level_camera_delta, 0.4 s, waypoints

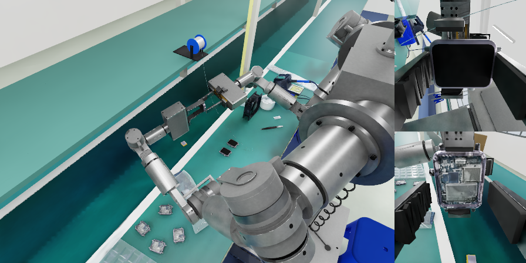R 31 640 792, -81 20 -56, -59 -16 79, 51. L 17 634 780, 81 -19 56, -6 -97 -24, 47. Camera 904, 0 71 71, 100 0 0

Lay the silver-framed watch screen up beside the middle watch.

R512497510500500500527 L500500500500500500455
